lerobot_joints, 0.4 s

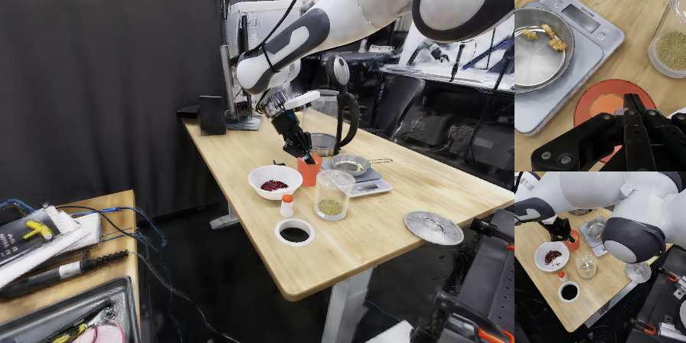R joints 3 65 -4 -54 -2 80 -12, 595 -24 80, -64 -12 -76, -20 98 1, 2. Camera 204 528 418, 66 -58 -49, -67 -75 -2
{"j1.pos": 3.0, "j2.pos": 65.2, "j3.pos": -3.8, "j4.pos": -53.8, "j5.pos": -2.5, "j6.pos": 79.9, "j7.pos": -12.3, "grip.pos": 2}

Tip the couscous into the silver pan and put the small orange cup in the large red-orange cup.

{"j1.pos": 3.1, "j2.pos": 66.3, "j3.pos": -4.0, "j4.pos": -52.5, "j5.pos": -2.8, "j6.pos": 79.9, "j7.pos": -12.0, "grip.pos": 0}
